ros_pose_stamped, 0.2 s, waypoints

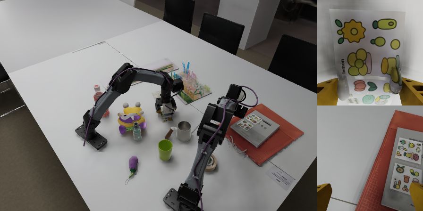R 562 -235 133, 73 3 -68, 4 -100 0, 92. L 407 106 22, 1 -1 -100, -76 65 -1, 66. Camera -357 -445 956, 57 45 -69, 62 -78 0
right_pose: {position: {x: 0.5623, y: -0.2347, z: 0.1332}, orientation: {x: -0.917, y: -0.020, z: -0.398, w: 0.009}}
right_gripper: {position: 0.0923}
left_pose: {position: {x: 0.4068, y: 0.1055, z: 0.0222}, orientation: {x: -0.418, y: 0.908, z: -0.006, w: 0.005}}
left_gripper: {position: 0.0658}

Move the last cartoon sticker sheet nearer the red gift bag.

right_pose: {position: {x: 0.5618, y: -0.2353, z: 0.1328}, orientation: {x: -0.919, y: -0.019, z: -0.394, w: 0.008}}
right_gripper: {position: 0.0930}
left_pose: {position: {x: 0.4047, y: 0.1070, z: 0.0147}, orientation: {x: -0.420, y: 0.908, z: 0.000, w: -0.003}}
left_gripper: {position: 0.0583}
